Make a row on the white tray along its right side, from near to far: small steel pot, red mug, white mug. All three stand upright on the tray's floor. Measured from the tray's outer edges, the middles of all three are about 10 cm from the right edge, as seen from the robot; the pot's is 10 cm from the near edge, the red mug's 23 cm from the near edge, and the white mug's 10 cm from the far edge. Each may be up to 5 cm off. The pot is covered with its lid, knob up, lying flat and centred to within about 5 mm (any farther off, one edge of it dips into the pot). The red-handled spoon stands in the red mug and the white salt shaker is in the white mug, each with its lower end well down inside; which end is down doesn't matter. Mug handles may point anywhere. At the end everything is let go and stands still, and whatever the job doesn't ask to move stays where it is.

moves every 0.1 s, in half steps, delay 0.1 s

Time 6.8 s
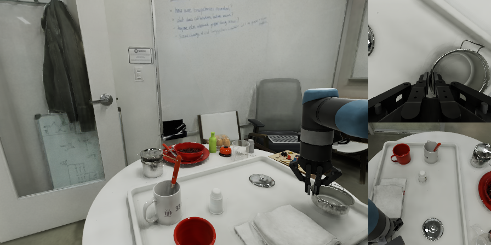C515 R596590370505600497583494444008

hold
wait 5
R500508500
R500516500
R500522500
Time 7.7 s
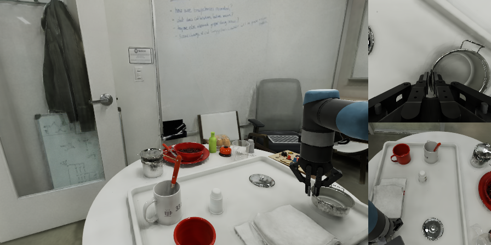C515 R596591370505600497583494444008

R501522502
R501518502
R500512500
R500504500500500500529
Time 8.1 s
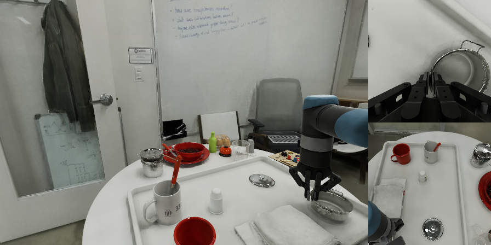C515 R596595370505600497583494444008

R500500500500500500529
R500500500500500500529
R500500500500500500519
R500498500500500500508
